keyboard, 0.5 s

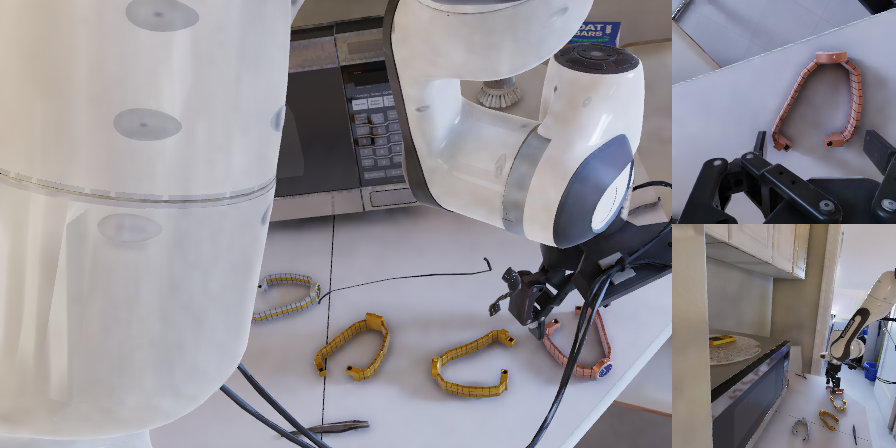R 167 672 547, -1 100 1, -91 0 -42, 88. Camera 691, -10 66 74, 99 15 0

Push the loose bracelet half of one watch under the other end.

-
